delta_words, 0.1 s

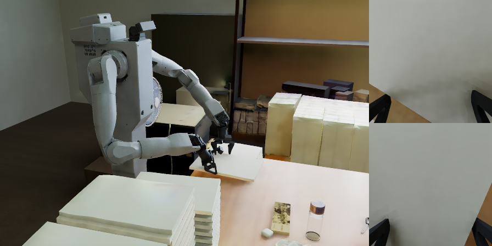R 168 901 1721, 53 83 17, 6 17 -98, 90. L 238 902 1918, -2 85 -53, -97 -14 -18, 90. Camera 1098, 0 34 94, 100 0 0

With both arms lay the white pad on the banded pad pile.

R right 7 up 31 away 67 tipaway 6 ccw 3 tipright 2 close 1 L left 13 up 30 near 12 tipnear 6 cw 3 tipleft 2 close 1
